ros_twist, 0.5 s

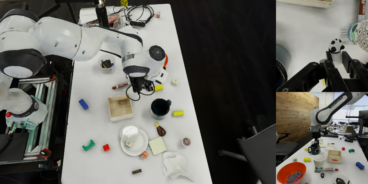R 638 88 118, -10 13 -99, -23 96 15, 24. Camera 565 -399 999, 3 45 -89, 100 -8 -1

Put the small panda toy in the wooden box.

twist: {linear: {x: -0.113, y: -0.084, z: 0.010}, angular: {x: 0.00, y: -0.03, z: -0.29}}
gripper: {position: 0.000}
